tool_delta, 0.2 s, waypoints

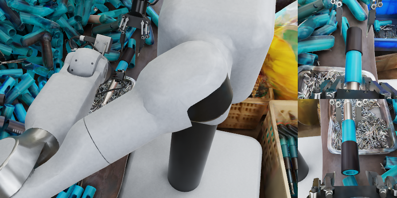R -61 915 825, -21 79 -58, -95 -1 32, 56. L -95 917 723, 19 80 56, 95 0 -31, 30. Camera 992, 0 82 57, 100 0 0

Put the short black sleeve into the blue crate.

R514498511500501500501 L500499500500501501470
